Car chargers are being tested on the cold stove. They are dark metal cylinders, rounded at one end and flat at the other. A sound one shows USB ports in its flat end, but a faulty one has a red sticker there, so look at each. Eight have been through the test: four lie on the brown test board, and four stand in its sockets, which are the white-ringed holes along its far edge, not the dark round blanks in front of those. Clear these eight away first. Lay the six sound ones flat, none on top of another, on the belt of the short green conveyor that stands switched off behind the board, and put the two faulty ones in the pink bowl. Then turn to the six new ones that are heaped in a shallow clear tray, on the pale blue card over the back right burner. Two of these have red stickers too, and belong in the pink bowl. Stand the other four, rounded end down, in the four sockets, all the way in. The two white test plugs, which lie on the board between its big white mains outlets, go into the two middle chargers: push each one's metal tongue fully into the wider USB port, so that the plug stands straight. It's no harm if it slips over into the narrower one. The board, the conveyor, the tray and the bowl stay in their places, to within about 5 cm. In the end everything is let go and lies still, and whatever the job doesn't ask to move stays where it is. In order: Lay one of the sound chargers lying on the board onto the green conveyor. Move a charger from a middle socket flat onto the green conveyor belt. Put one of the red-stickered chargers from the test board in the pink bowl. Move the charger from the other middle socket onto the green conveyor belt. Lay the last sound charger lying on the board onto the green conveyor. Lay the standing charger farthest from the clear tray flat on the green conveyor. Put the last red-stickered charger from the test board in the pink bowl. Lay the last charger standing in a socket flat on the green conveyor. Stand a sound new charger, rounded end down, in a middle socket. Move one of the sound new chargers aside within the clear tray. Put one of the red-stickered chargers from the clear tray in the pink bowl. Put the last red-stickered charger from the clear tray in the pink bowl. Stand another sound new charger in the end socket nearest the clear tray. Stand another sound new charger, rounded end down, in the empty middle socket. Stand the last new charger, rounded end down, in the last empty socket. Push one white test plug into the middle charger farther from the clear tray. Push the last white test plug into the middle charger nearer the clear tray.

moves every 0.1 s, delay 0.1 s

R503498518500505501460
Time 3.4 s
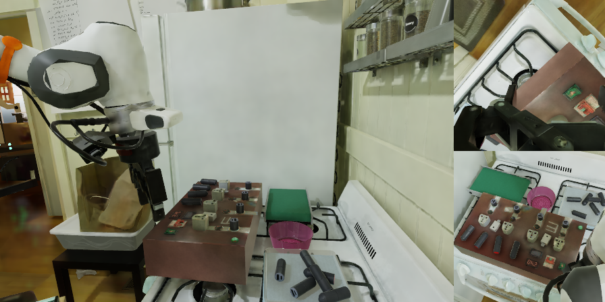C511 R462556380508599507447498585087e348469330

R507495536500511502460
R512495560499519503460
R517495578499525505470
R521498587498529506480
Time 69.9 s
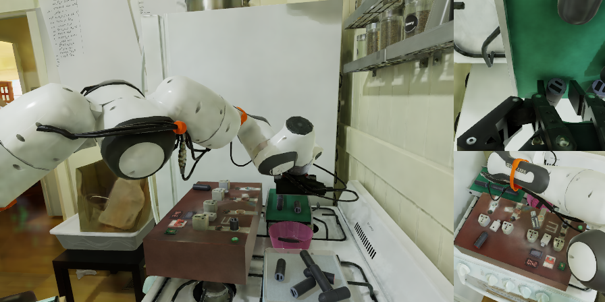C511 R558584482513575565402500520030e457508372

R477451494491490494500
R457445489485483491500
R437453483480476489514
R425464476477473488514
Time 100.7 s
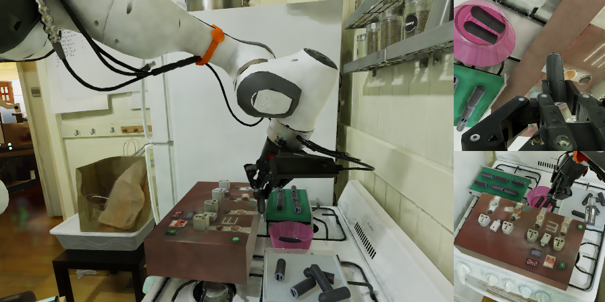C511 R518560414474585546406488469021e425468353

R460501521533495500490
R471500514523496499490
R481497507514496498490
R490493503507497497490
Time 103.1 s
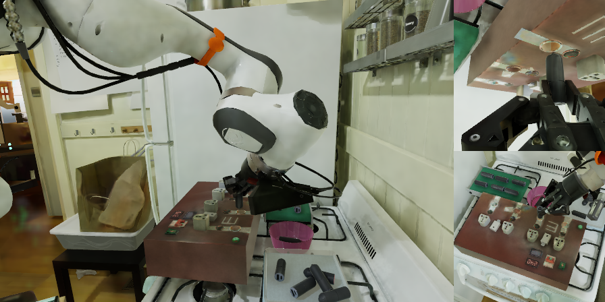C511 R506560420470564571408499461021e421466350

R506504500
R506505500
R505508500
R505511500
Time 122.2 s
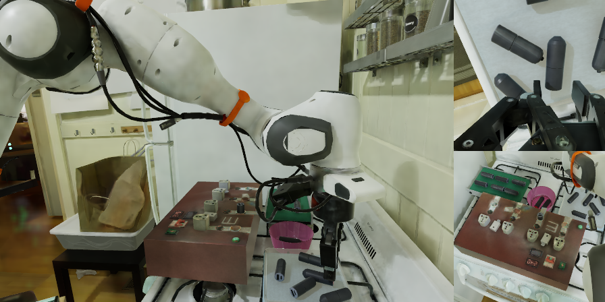C511 R550589374500600498546502589038e438479365

R496514504503502501500
R496507505503502501500
R497503505503502500462
R497502505503502500462
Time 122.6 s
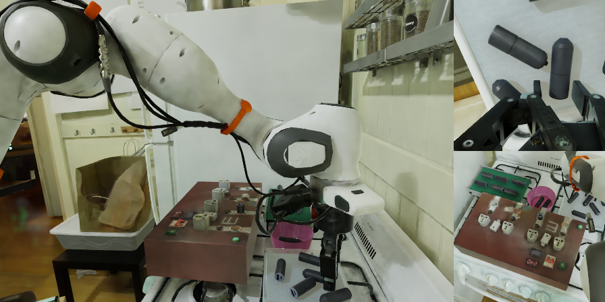C511 R550593373500600497546502589036e439481365

R497502505503502500466
R496502505503502501476
R496498505503501501480
R496495504502501501480
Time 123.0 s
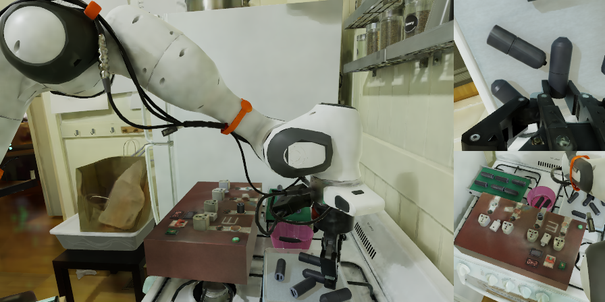C511 R550593374500600498547501588021e439481365

R496488504502500500480
R495481503
R496472502
R495466501
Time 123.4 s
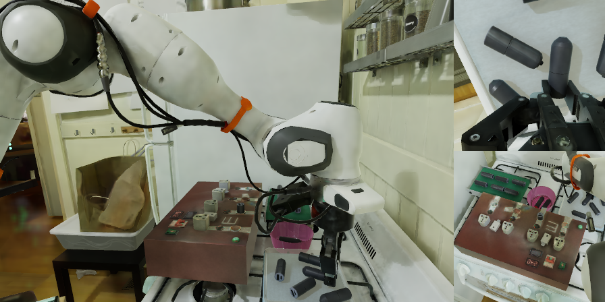C511 R551591374501600500547500588021e439480365

R494472500
R492480499
R492489498499500503490
R493494498499500504490
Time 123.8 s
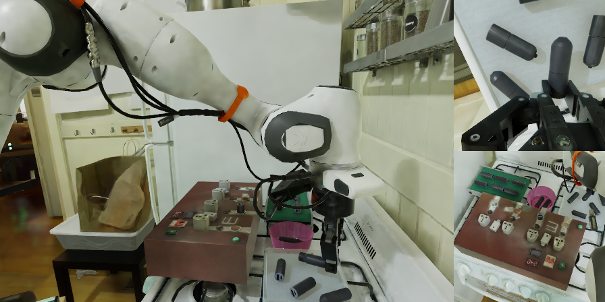C511 R551585375503600501547498588021e437478364

R493496497499500504490
R494495497499500503490
R496495498
R498495498
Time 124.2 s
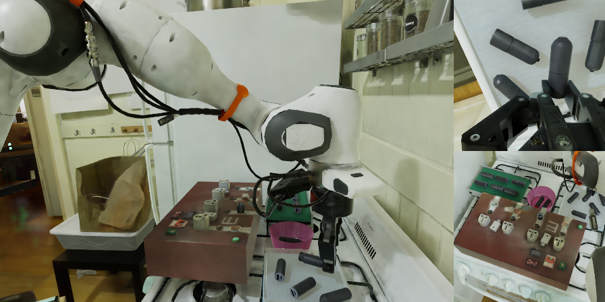C511 R550585375500600501547499588021e437478364

R499496498
R500497498
R501499498
R501500498
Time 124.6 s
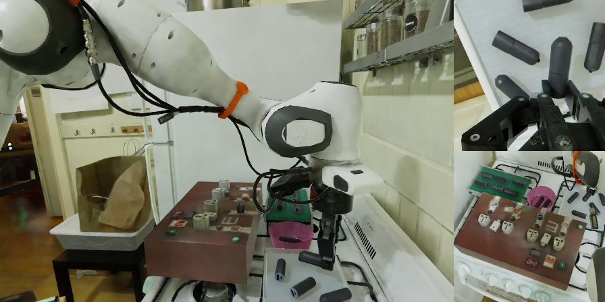C511 R549583375499600501547499588021e436477363

R500501498
hold
hold
hold
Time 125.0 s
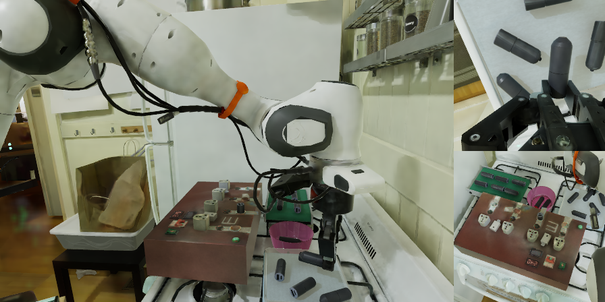C511 R549583374499600501547500588021e436477363

hold
R499490512
R498478524500499500490
R496474549500496501490
R494474569500494501490
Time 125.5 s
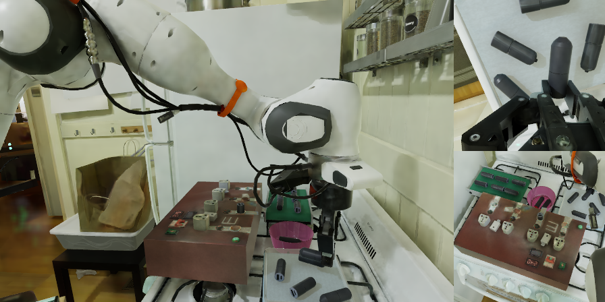C511 R549581378499600500547500588021e436477364

R493486583500493501490
R493497588500493501490
R495515585500493501490
R499529581500494501490
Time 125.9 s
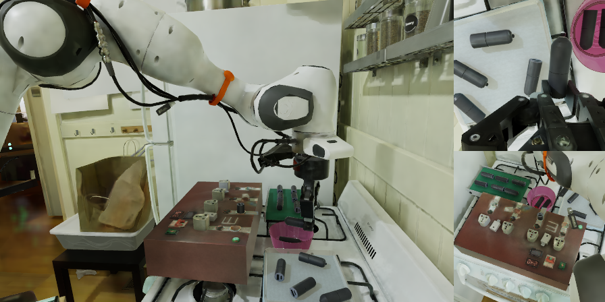C511 R545575402498600501540500592021e434478370

R504548561500495501490
R507561543500496501490
R511556523
R514545512
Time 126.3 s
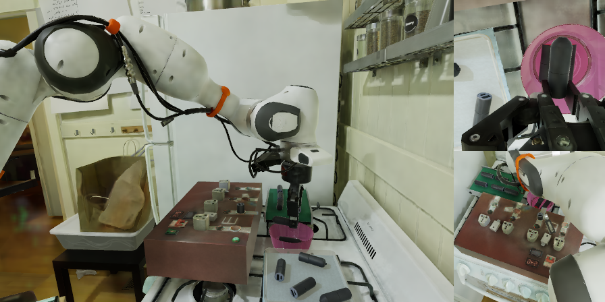C511 R542586419496600500535502594021e438484377

R514527508
R512512508503500498490
R511504508503500498490
R510502507503500498490
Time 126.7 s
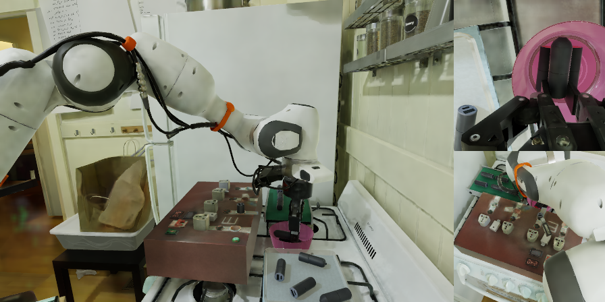C511 R544594420495600498534503594021e441488379

R508504507503500498490
R507505506503500498490
R506506506503500499490
R504505505
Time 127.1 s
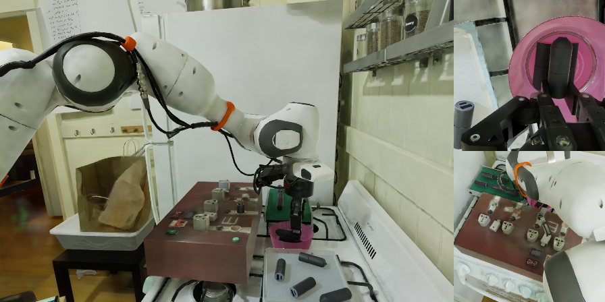C511 R545594421497600499534502594021e441489379

R503503504
R502501503
R501500502
R499499502
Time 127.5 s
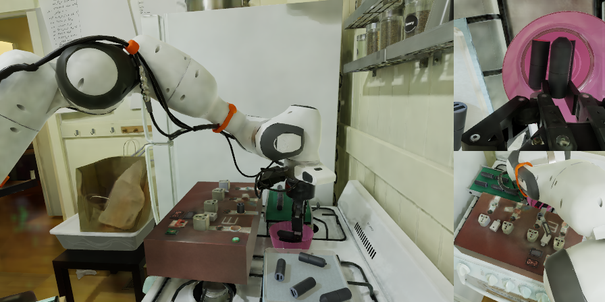C511 R546595421497600501535500594020e442490379

hold
hold
hold
hold
